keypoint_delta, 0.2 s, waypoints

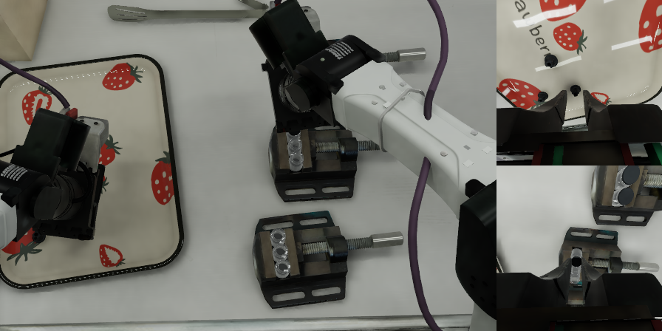R 78 773 376, -6 91 41, 98 -2 19, 16. L -229 825 231, 3 96 27, 99 0 -13, 25. Camera 857, 1 93 37, 100 -2 0

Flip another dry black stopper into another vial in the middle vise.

R505520493527508487495507481 L500500500496500501505500499
